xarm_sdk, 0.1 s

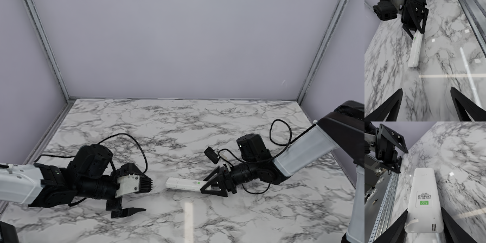R 224 -71 42, -10 90 -43, 81 -18 -56, 55. L 178 114 75, 26 -73 -63, -93 -3 -36, 85. Camera -166 2 638, 76 0 -65, 1 -100 1
right.set_servo_cartesian([224.4, -71.3, 41.6, -127.7, -44.7, 34.8])
right.set_gripper_position(490)
left.set_servo_cartesian([178.4, 113.9, 74.6, -150.6, -43.6, -109.6])
left.set_gripper_position(761)

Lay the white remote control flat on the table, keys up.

right.set_servo_cartesian([230.7, -62.1, 87.4, -112.6, -40.7, 22.0])
right.set_gripper_position(122)
left.set_servo_cartesian([187.7, 107.3, 99.0, -134.2, -41.2, -123.7])
left.set_gripper_position(766)
